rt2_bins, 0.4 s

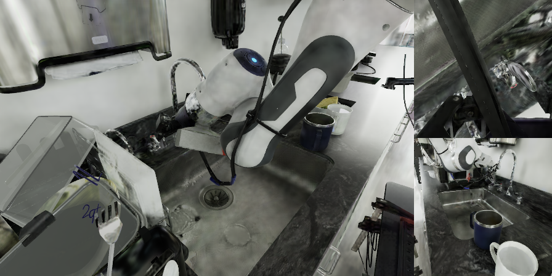R 737 152 97, 71 2 -71, 45 76 47, 60. Camera 310 518 441, 53 -66 -53, -80 -60 -4

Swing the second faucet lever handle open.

0 121 128 135 128 128 128 81
